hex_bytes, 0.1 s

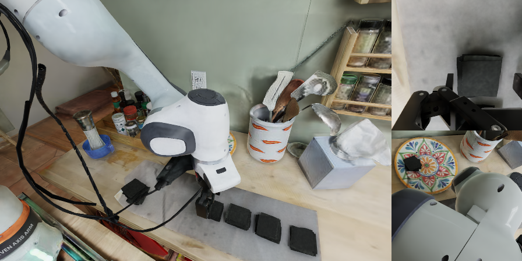R 9 499 324, 0 100 0, 42 0 91, 76. Camera 524, -4 58 81, 100 7 0

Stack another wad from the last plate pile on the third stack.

81782179F8007FE7F624A
